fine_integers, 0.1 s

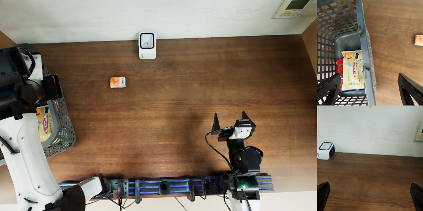R 244 -247 202, 100 0 -6, 0 -100 5, 95. L 308 371 357, 50 32 -80, 24 -94 -22, 73. Camera 34 17 895, 35 0 -94, -3 -100 -1
24357,-24670,20215,22604,575,21263,9535,30820,37053,35691,-27250,-2491,-8045,7324

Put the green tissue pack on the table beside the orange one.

24356,-24673,20239,22596,573,21270,9535,29208,42520,35710,-27687,-9254,-7257,8207
